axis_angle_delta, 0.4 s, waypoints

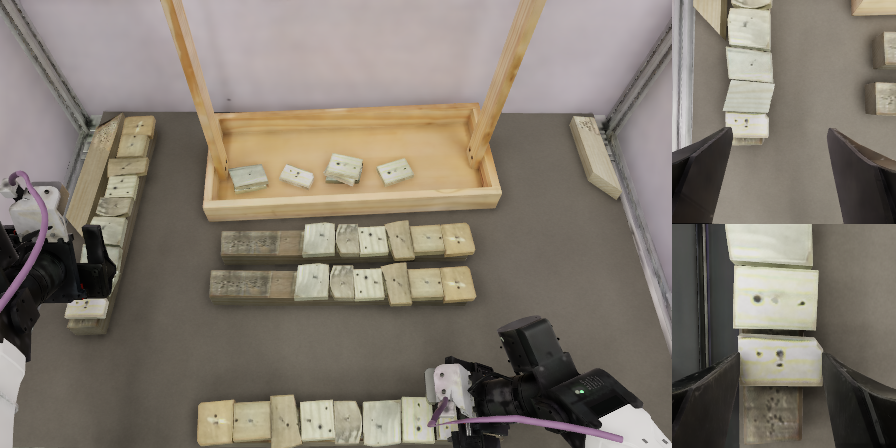R 127 -159 65, 1 70 -72, 100 1 2, 65. L 304 386 196, 76 2 -65, 2 -100 0, 80. Camera -20 6 875, 51 1 -86, 1 -100 -1

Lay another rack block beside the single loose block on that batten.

right position: -0.4 0.3 0.0; rotation: 0.48 0.54 0.69 1.2; gripper: 2.3
left position: 0.0 0.0 0.0; gripper: 8.0
